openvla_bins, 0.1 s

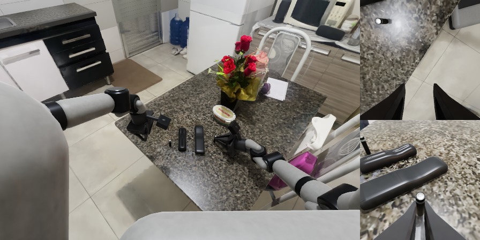R 171 88 811, -77 -14 62, 57 -59 57, 9. L -134 61 695, 8 71 70, -24 70 -68, 33. Base. Camera 685, 1 -69 -72

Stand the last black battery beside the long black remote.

128 130 129 127 128 128 7 128 128 128 128 128 128 97 128 128 128
